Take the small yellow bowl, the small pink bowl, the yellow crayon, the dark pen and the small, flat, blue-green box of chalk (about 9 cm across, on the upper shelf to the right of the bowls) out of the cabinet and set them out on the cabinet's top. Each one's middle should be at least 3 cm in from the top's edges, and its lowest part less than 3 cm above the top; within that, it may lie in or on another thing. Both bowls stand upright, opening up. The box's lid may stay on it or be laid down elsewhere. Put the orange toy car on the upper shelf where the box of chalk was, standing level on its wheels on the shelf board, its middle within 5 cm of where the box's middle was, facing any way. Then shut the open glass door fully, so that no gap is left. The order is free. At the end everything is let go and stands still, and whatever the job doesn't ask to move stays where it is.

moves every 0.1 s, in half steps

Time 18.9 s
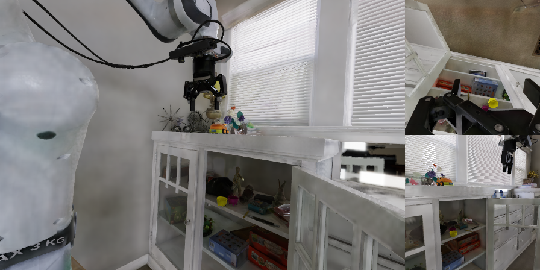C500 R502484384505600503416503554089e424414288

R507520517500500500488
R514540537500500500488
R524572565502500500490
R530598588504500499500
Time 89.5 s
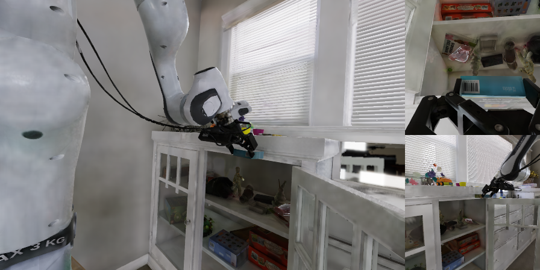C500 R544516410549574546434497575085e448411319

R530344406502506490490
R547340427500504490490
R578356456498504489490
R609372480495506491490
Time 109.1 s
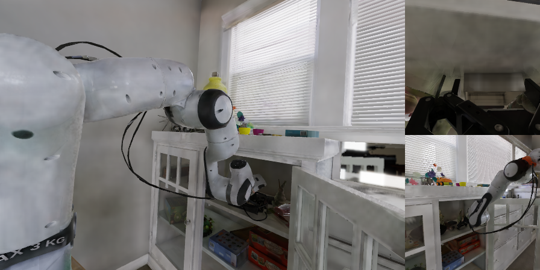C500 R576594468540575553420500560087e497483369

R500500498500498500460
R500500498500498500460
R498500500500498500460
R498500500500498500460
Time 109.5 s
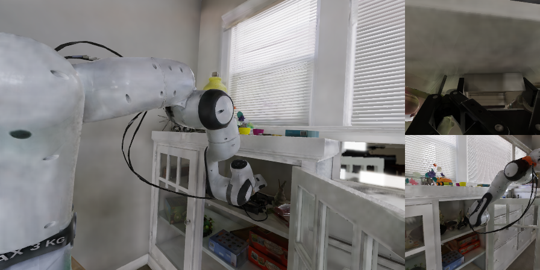C500 R577594468540575553420500560078e497483368

R498500500500498500460
hold
hold
hold
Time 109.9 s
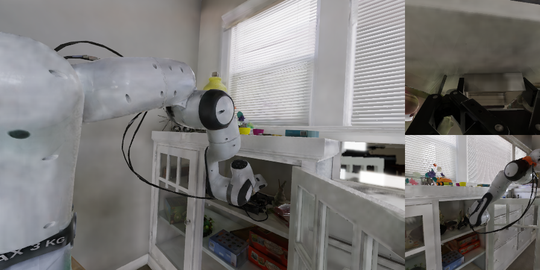C500 R577594468539575553420500560078e498482368

hold
R493482491
R487464484498502498490
R469446456498504500490
R453428431498508502490
R432414395499516504490
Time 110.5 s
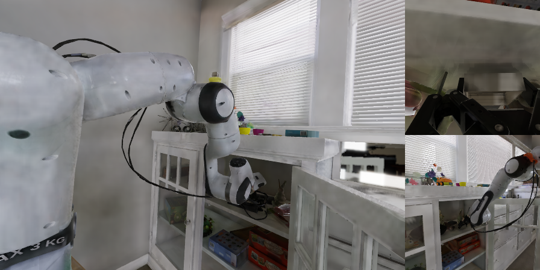C500 R574590465540575554420500560078e497476367

R417406366499524508490
R399396351498530510490
R384388347498532512490
R369376364500526512490
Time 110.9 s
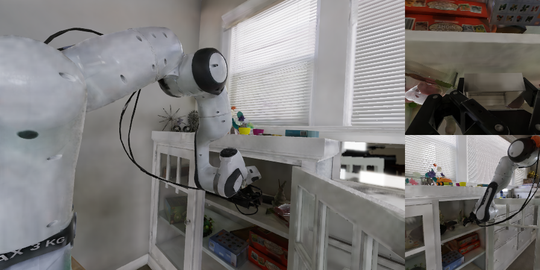C500 R563580451542576550426497567078e490457365

R358366381500520510490
R353358410499508506490
R351354432499500504490
R353352459500492502490
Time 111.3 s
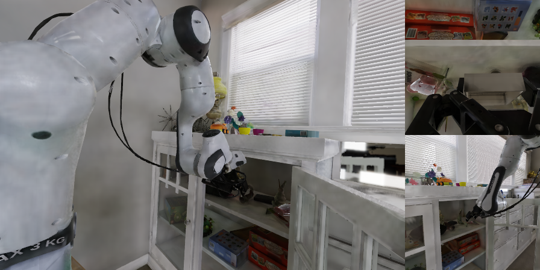C500 R543563444540577550425496566078e477437359

R356354474500486500490
R362360487498482498490
R365364495498478498490
R369366504499476496490
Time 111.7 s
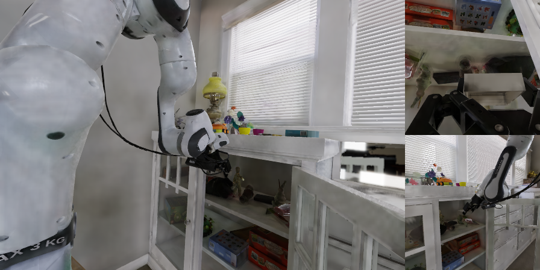C500 R522545448534576555417497556078e463424350

R375366509499474496490
R378366516499474496490
R381364519498474498490
R391368518500476498490
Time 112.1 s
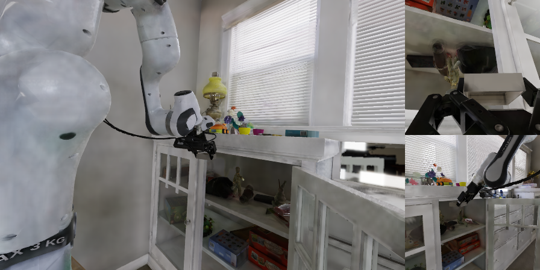C500 R504527455527576560409500541078e452416339

R400372518502478500490
R409370521504482501490
R412364530504484503490
R429358551503488505490
